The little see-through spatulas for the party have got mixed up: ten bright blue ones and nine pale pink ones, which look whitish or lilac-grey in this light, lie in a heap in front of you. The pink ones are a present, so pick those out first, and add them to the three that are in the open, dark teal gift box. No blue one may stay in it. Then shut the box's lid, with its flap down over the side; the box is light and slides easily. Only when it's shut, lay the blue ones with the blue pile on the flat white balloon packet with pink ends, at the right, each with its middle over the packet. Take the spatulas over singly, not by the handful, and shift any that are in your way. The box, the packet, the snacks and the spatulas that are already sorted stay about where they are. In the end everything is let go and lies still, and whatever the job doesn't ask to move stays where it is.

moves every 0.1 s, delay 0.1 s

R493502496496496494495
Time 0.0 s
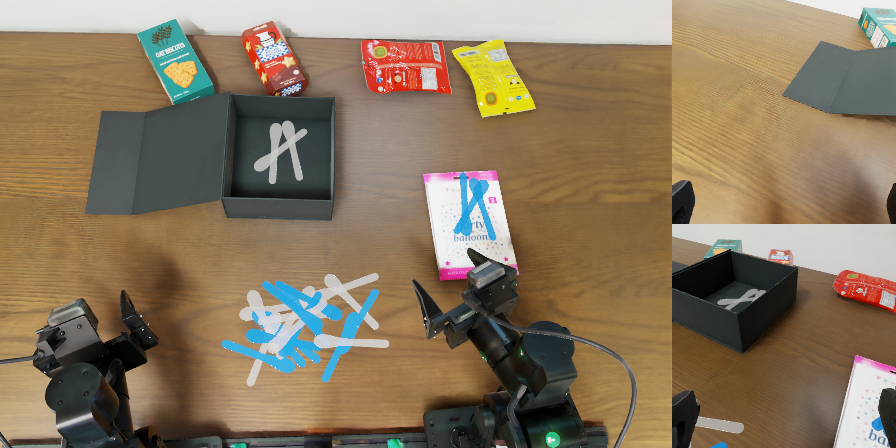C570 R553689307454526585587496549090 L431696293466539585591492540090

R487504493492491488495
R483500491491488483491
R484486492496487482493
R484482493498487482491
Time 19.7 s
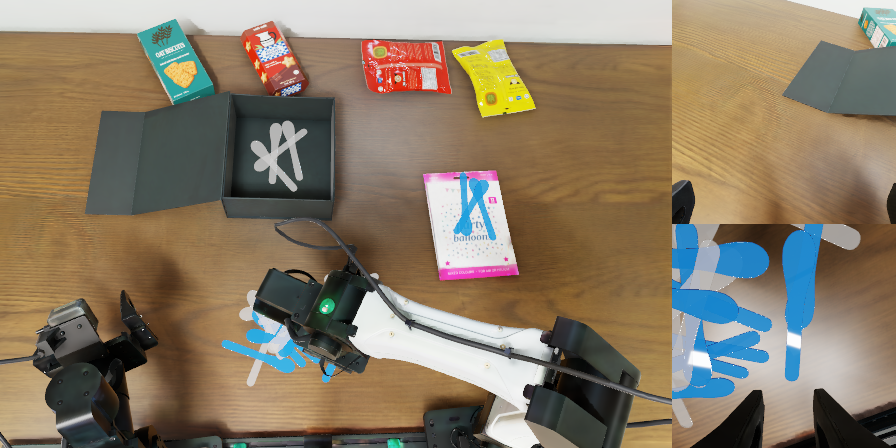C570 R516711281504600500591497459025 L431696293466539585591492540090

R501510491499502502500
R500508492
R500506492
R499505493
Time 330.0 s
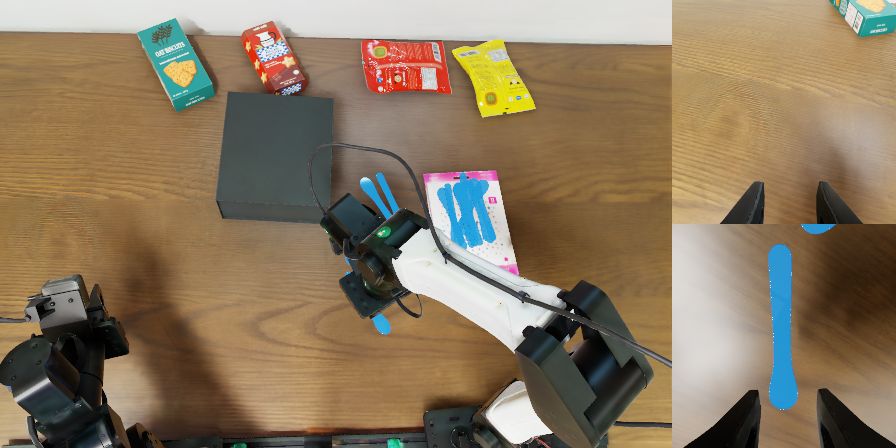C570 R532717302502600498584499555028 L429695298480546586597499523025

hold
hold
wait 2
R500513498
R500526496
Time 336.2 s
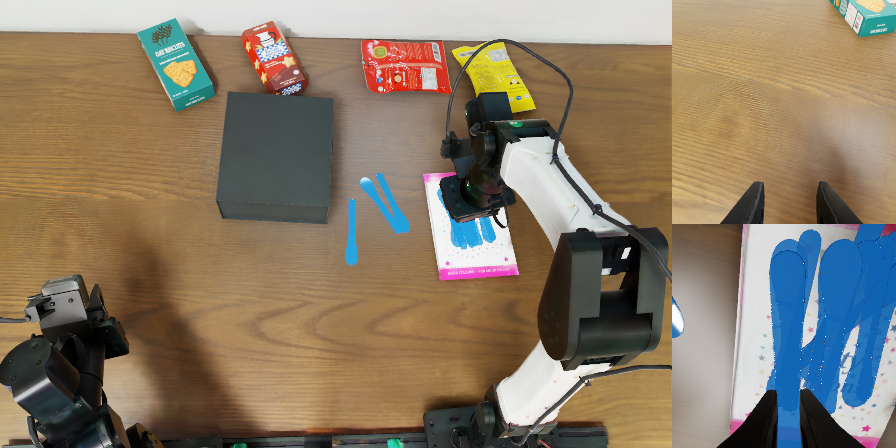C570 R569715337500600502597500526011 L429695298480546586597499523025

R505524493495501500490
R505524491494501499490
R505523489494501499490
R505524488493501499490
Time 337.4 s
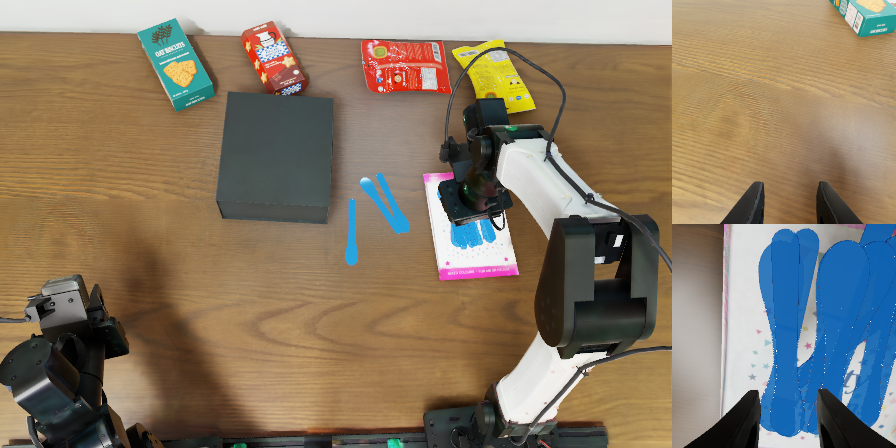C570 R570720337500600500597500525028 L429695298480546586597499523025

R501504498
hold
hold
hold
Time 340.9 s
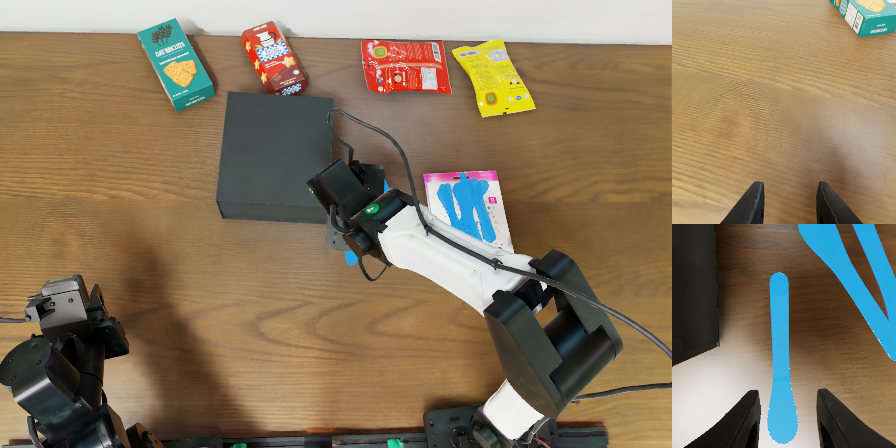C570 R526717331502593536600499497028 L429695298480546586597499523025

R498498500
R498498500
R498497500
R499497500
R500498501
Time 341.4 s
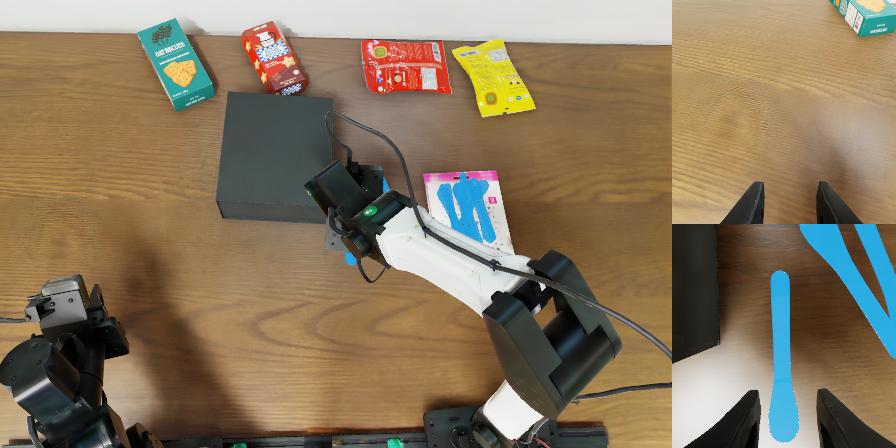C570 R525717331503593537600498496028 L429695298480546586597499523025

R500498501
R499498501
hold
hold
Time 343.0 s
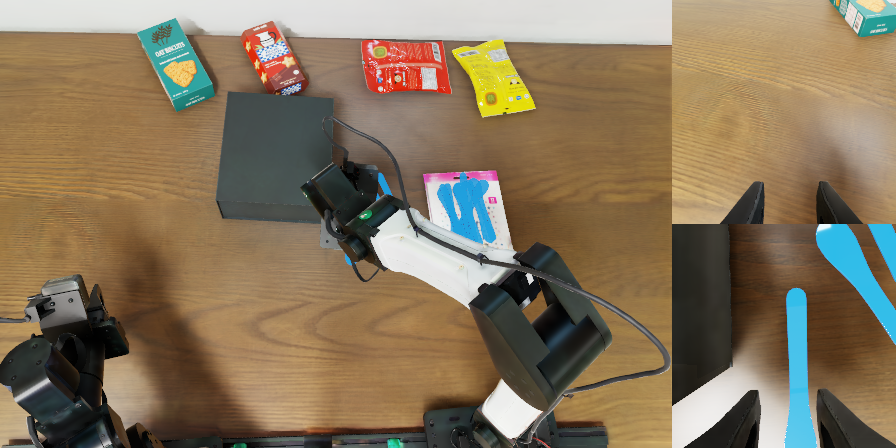C570 R523722333501591541600501496028 L429695298480546586597499523025

R506524493496498498500
R505516494497498498500
R505513494497499498500
R505511494497499498500
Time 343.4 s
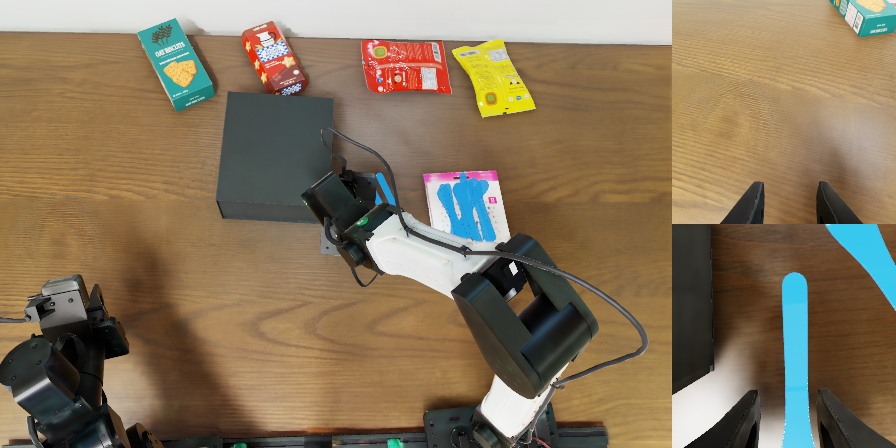C570 R524727333501592540600500497028 L429695298480546586597499523025

R504510494497499499500
R504510494497499499500
R504510494497499499500
R503508495497499499472
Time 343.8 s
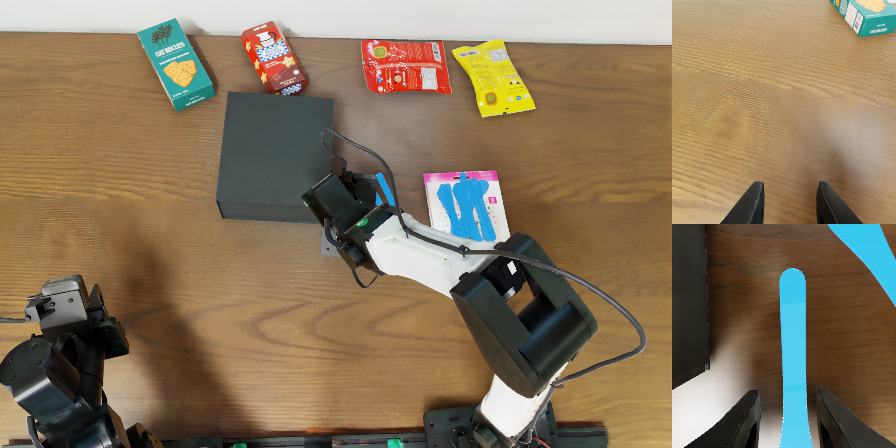C570 R524728332502592540600500497028 L429695298480546586597499523025

R503506496498499499472
R503506496498499499491
R503506496498500499491
R502495497497500499491
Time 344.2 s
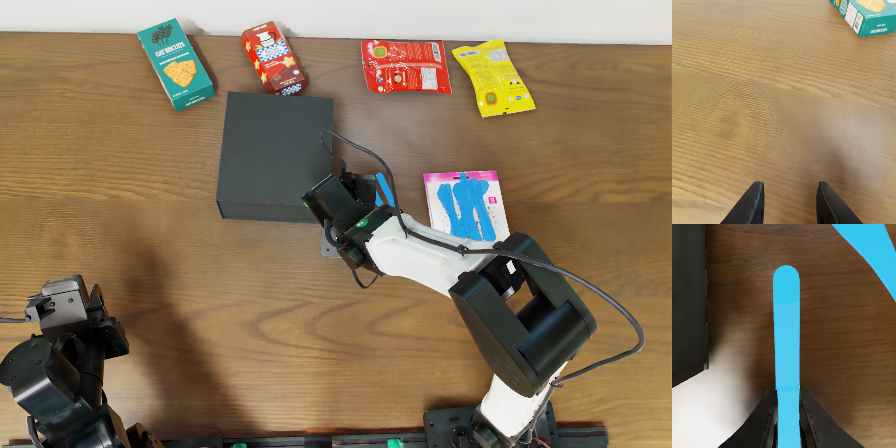C570 R524728332501592540600500498011 L429695298480546586597499523025

R502484499
R500468500
R497455503
R491443509504500505491
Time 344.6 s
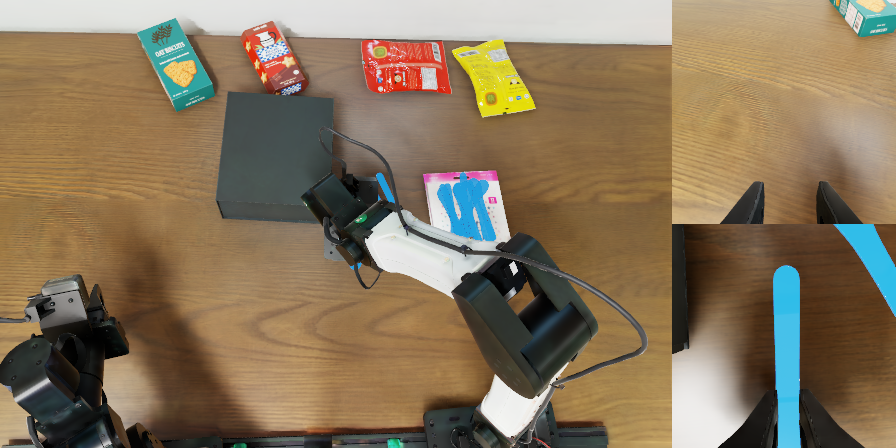C570 R527727329507594533600493498011 L429695298480546586597499523025

R486433516508500508491
R486445516508500508491
R488462513507500507491
R491476510505500505491
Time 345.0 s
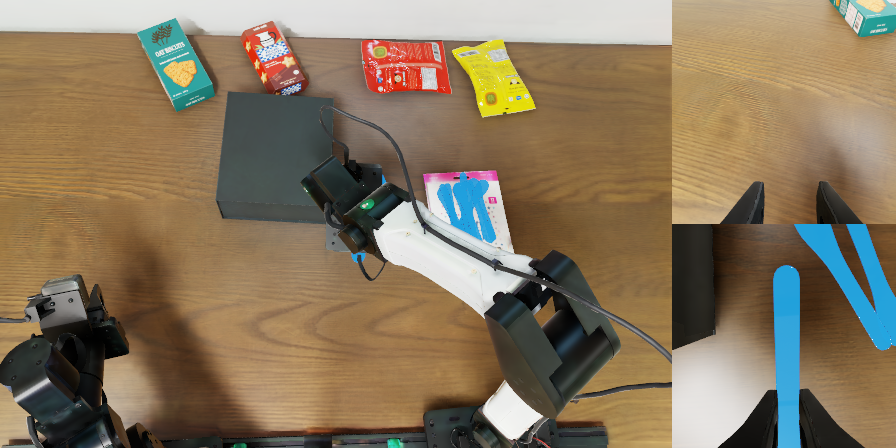C570 R526715330506594534600494498010 L429695298480546586597499523025

R493480508504500505491
R492479509505500505491
R492479509505500505491
R493481508504500504491
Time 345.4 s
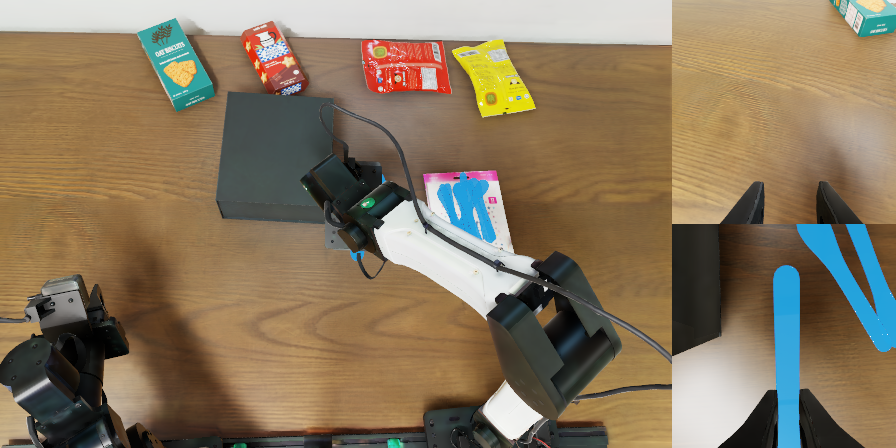C570 R525713330505594534600496498010 L429695298480546586597499523025

R495486505503500503491
R498494503
hold
hold
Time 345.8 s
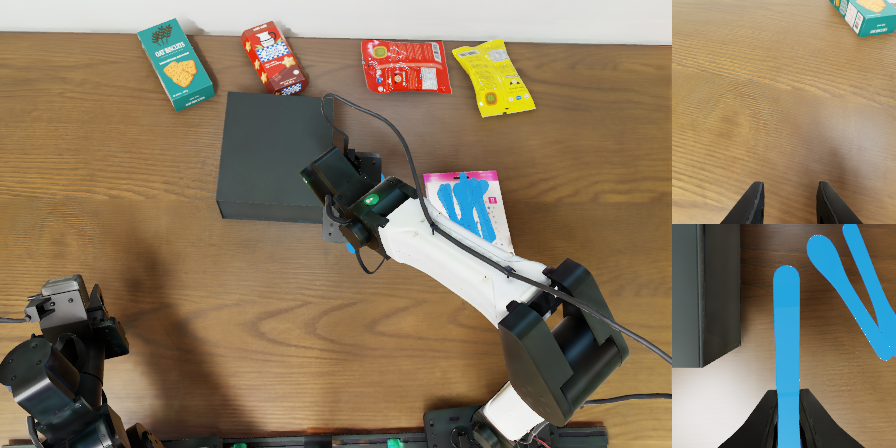C570 R524709332502593537600499498010 L429695298480546586597499523025

hold
R515500501
R530501503
R543503502500499500491
R549509498498498498491
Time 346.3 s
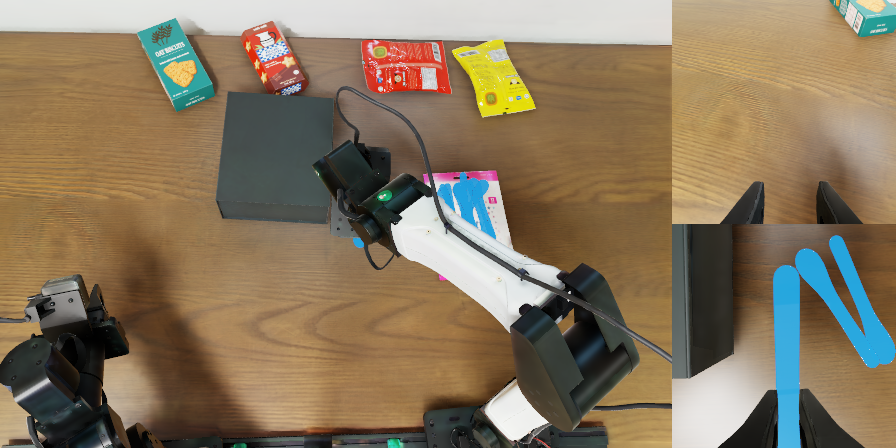C570 R528707334500592539600501497010 L429695298480546586597499523025

R548514495497496497491
R546514495497495497491
R545514494496495498491
R544513494496495498491
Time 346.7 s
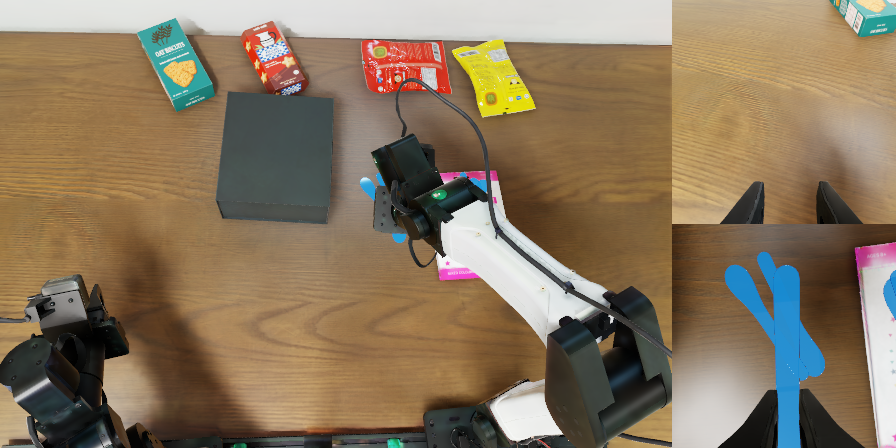C570 R544707336501592540600501497010 L429695298480546586597499523025

R544514494496494498491
R543514494497494499491
R542514493497494499491
R541514493496494499491
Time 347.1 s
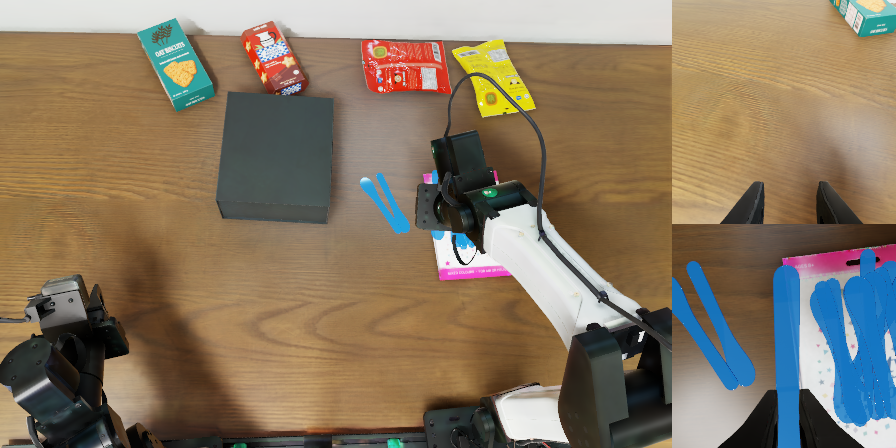C570 R559707338501591540600500498010 L429695298480546586597499523025

R540514493496493499491
R539515493496493500491
R524515492496494500491
R519519492497494501491
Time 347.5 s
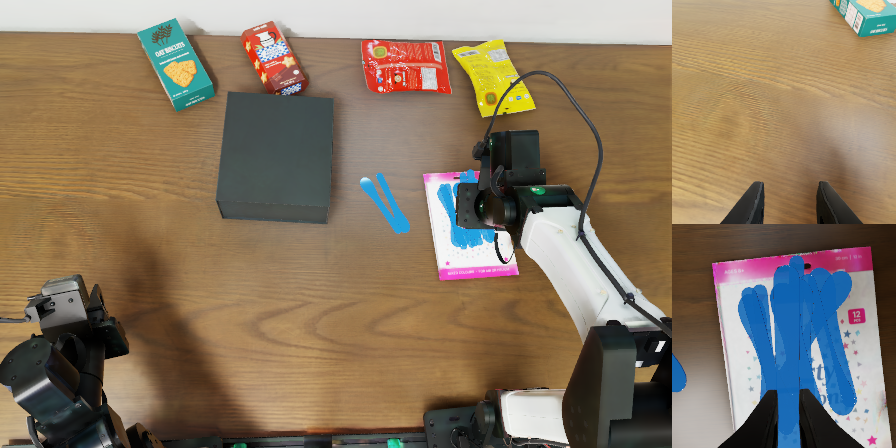C570 R574708339501592540600499499010 L429695298480546586597499523025

R517522492497494501491
R520526490495496501491
R511524489494496501491
R505529489494496501491
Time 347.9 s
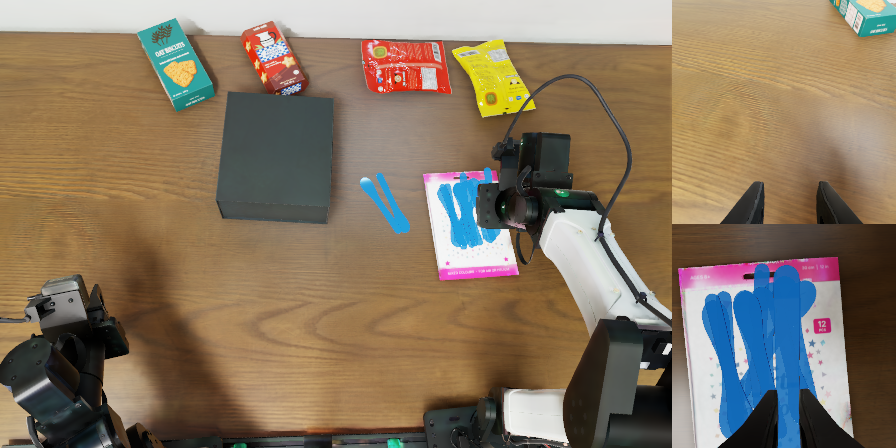C570 R581709340500591542600499502010 L429695298480546586597499523025

R501532488494497502491
R501534487493498502491
R501533486493499502491
R501531487493499502491
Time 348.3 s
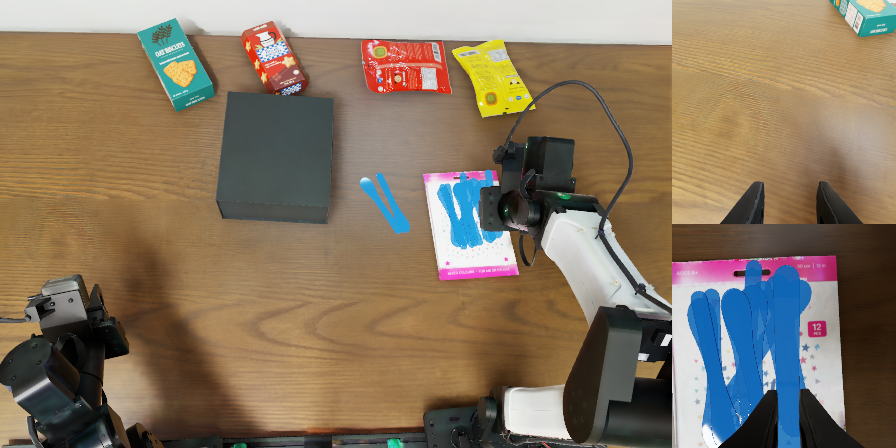C570 R582712340499590543600498505010 L429695298480546586597499523025

R501530486493500502491
R500528487493500502491
R500527486493500502491
R499526486494500502491
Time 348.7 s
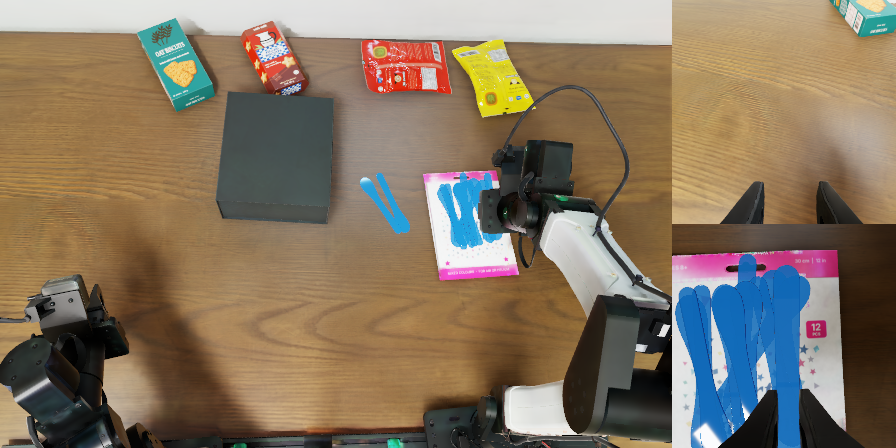C570 R583715340499591542600498505010 L429695298480546586597499523025

R499525486494500502519
R498524486493500502519
R499522486493500502514
R499521486494500502500
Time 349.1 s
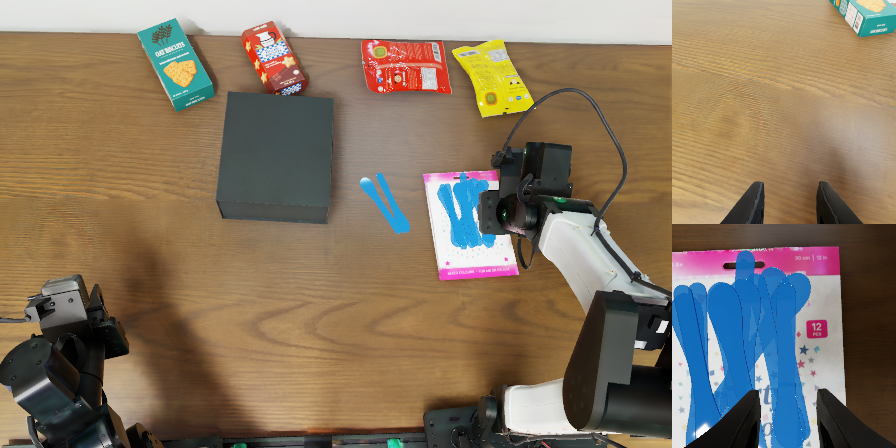C570 R583716340499591542600499505028 L429695298480546586597499523025

R499520487494500502500
R498520487494500502500
R498516489495500501500
R499509493
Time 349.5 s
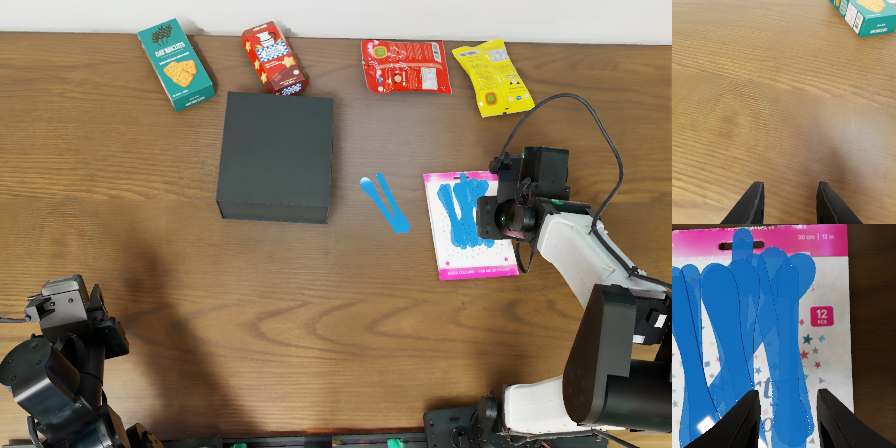C570 R583720338498592539600500505028 L429695298480546586597499523025

R500504498
hold
hold
hold
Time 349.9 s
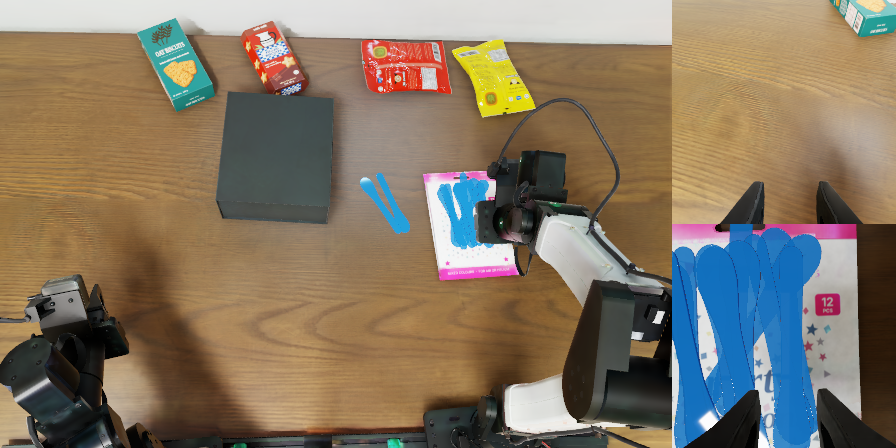C570 R583721337498593537600500506028 L429695298480546586597499523025

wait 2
R499476499497497500500
R498453499494493500500
R489440510497490498500
R482435526504487497500
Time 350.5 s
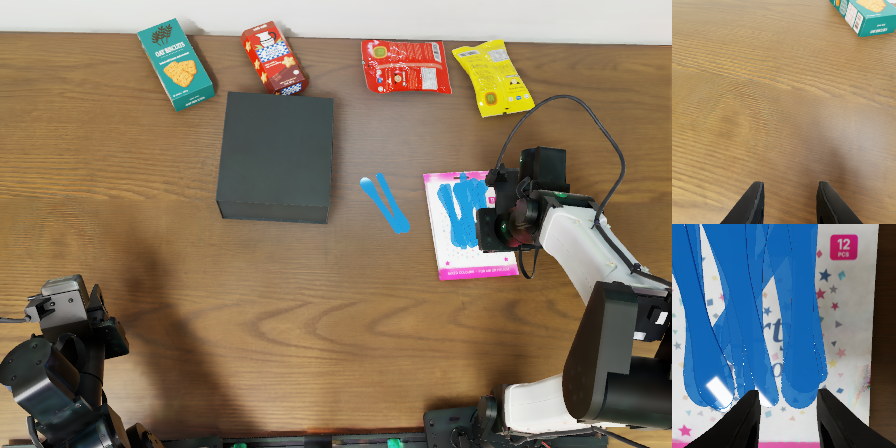C570 R582718331496597523600502508028 L429695298480546586597499523025

R469455520501485497500
R460473515498484496500
R457487513496485495500
R458495510495486494500
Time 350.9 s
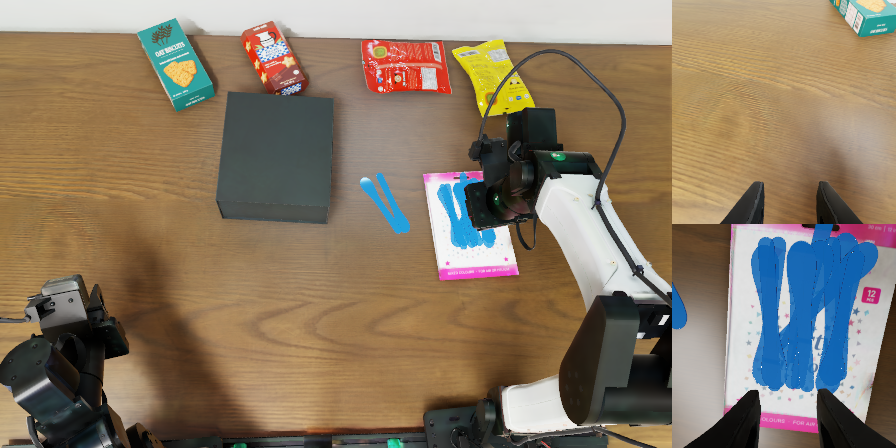C570 R572707335493598518597503524028 L429695298480546586597499523025

R459496510495488494500
R460495510495489494500
R459495511495489494500
R459496511495489494500
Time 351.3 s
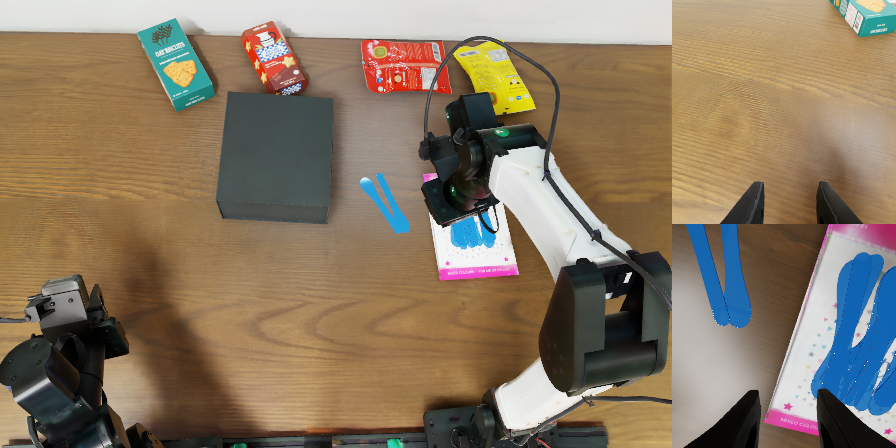C570 R558709335495600506592503539028 L429695298480546586597499523025

R472494511499493496500
R476497510500494496500
R477498509500494496500
R475501509499493496500
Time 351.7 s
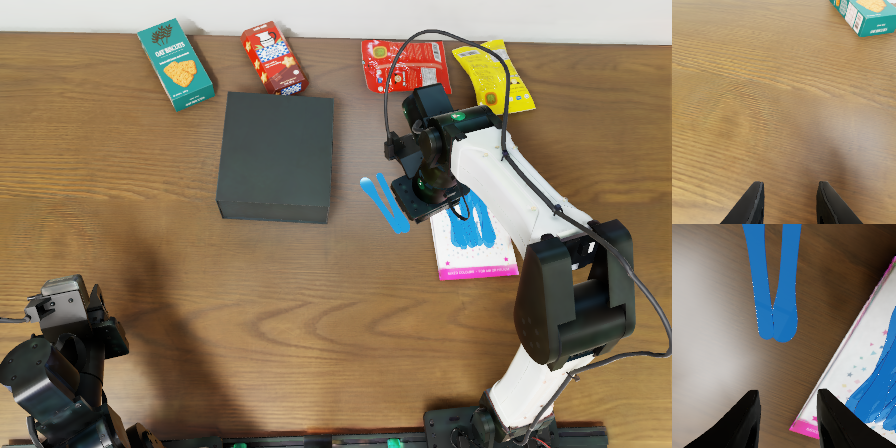C570 R548710336497600499588503548028 L429695298480546586597499523025

R483504505500496497500
R493504503502498498500
R497503502503500498500
R499505499502500498500
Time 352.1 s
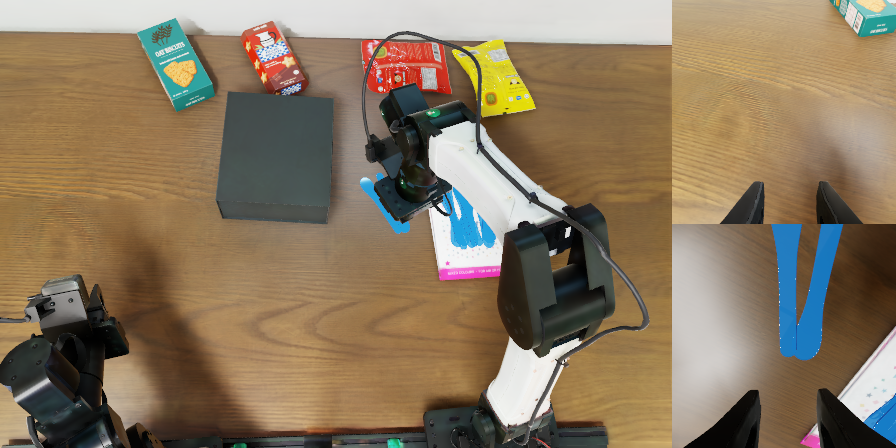C570 R544713336498600497585503552028 L429695298480546586597499523025

R500506495
R500506495
R500506495
R500505496
